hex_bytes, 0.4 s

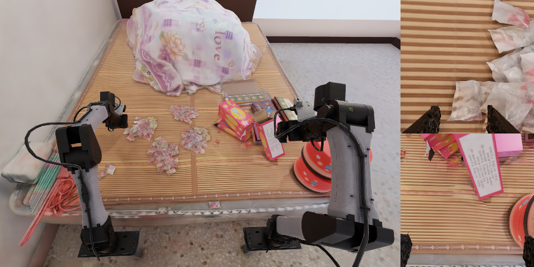R 332 491 387, 0 88 47, 100 -2 4, 94. L -404 745 637, -1 91 42, 100 -1 5, 39. Camera 801, 2 78 62, 100 -2 0

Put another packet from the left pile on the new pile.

80080080080080080000079880489A7F67AF80396E
